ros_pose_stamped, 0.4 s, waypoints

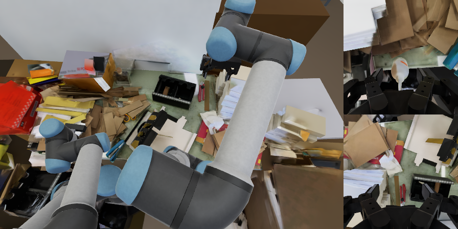R 351 -241 396, -4 1 -100, 19 98 0, 77. L 169 391 62, 0 0 -100, -16 -99 0, 62. Camera -120 -41 962, 47 -2 -88, -4 -100 1
right_pose: {position: {x: 0.3512, y: -0.2410, z: 0.3960}, orientation: {x: -0.096, y: -0.995, z: -0.004, w: 0.019}}
right_gripper: {position: 0.0769}
left_pose: {position: {x: 0.1693, y: 0.3909, z: 0.0622}, orientation: {x: 0.997, y: -0.078, z: -0.002, w: 0.001}}
left_gripper: {position: 0.0617}

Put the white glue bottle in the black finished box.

right_pose: {position: {x: 0.3017, y: -0.2926, z: 0.4638}, orientation: {x: -0.081, y: -0.997, z: 0.000, w: 0.001}}
right_gripper: {position: 0.0848}
left_pose: {position: {x: 0.1693, y: 0.3910, z: 0.0623}, orientation: {x: 0.997, y: -0.078, z: -0.002, w: 0.001}}
